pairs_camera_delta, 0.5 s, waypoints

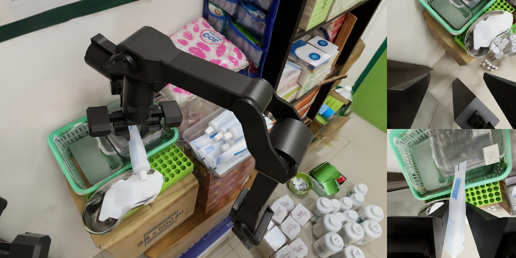R -135 17 582, -25 57 78, 92 -12 38, 21. L -299 191 430, 4 22 97, 99 9 -7, 86. Camera 657, 0 -61 -79

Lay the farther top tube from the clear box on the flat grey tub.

R: position x=-150 y=-2 z=+67 rotation rx=+8.3 ry=-8.0 rz=-20.3 grip=-21 | L: position x=+0 y=+0 z=+0 rotation rx=+0.0 ry=+0.1 rz=+0.0 grip=+1
